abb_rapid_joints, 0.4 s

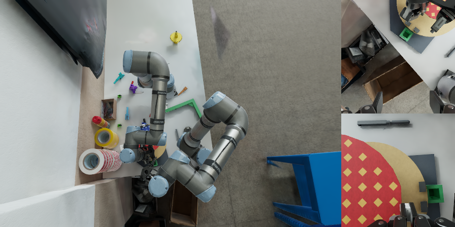R joints -30 -103 -96 -78 103 -110, 326 123 186, -26 1 -97, 19 98 -4, 9. L joints -65 -61 -102 -108 90 85, 296 299 391, 0 -1 -100, -87 -50 1, 66. Camera 219 244 1429, -11 -24 -96, -91 42 0
T_ROB_R: MoveAbsJ [-29.6,-103.0,-96.2,-77.7,103.1,-109.7], vmax, fine, tool0;
T_ROB_R: g_MoveTo 8.8;
T_ROB_L: MoveAbsJ [-64.5,-60.7,-102.1,-107.6,90.0,85.3], vmax, fine, tool0;
T_ROB_L: g_MoveTo 66.3;

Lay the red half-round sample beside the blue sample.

T_ROB_R: MoveAbsJ [-28.1,-107.0,-92.6,-77.6,103.4,-109.1], vmax, fine, tool0;
T_ROB_R: g_MoveTo 0.4;
